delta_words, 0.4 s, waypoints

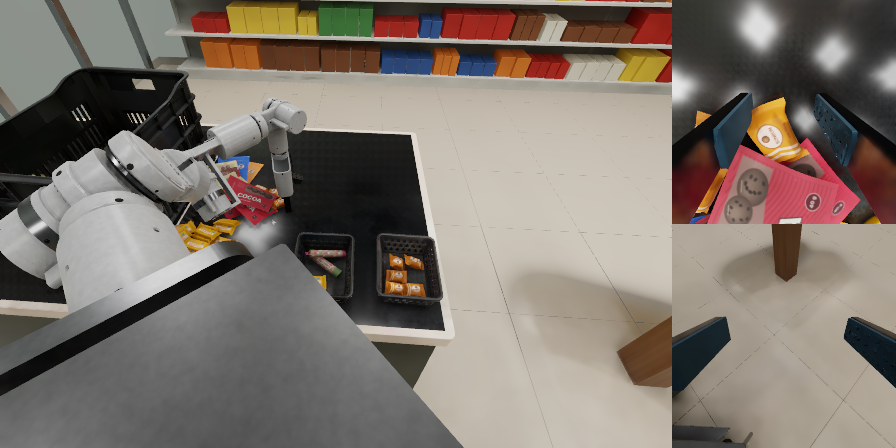R 658 775 -64, 56 68 47, 64 0 -76, 94. L -157 696 768, 1 100 0, 19 0 -98, 49. Base. Head 52 46. Camera 711, 0 72 69, 100 0 0

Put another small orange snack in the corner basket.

R right 0 L left 1 close 1 B500500500
